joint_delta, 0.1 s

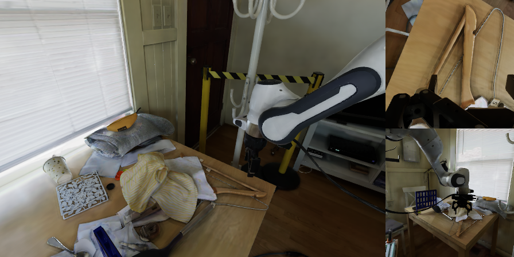R joints 39 19 -20 -122 9 140 -37, 540 188 132, 0 0 -100, -78 63 0, 87. Camera 189 689 660, 70 -47 -53, -54 -84 3

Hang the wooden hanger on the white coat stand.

R499540511524518514500473
